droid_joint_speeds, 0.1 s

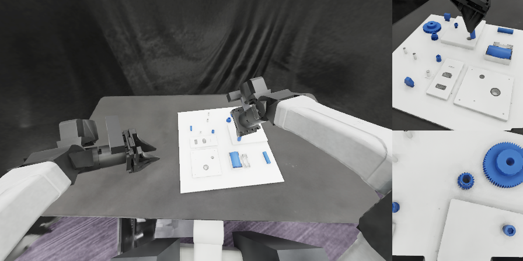R joints 15 117 93 -41 0 0, 438 -135 64, 41 11 -90, 25 -97 -1, 13. L joints 11 89 61 -35 61 61, 344 182 130, 37 -82 -43, -91 -41 0, 35. Camera 157 37 547, 54 1 -84, -4 -100 -4

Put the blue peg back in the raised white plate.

[0.00, 0.00, 0.00, 0.00, 0.00, 0.00, 1.00, 0.00, 0.00, 0.00, 0.00, 0.00, 0.00, 0.53]
